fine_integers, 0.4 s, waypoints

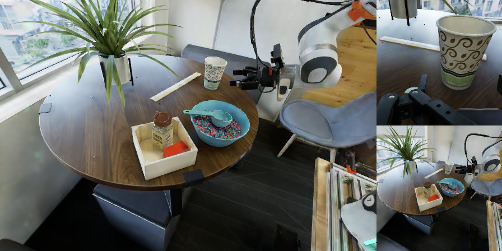R 595 -164 66, 94 21 -28, 22 -97 2, 88. Camera 424 514 401, 32 -66 -67, -85 -52 10
59466,-16436,6586,-24058,-2934,-18106,8779

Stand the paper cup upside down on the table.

67217,-15620,4662,-23786,-2570,-18286,8780
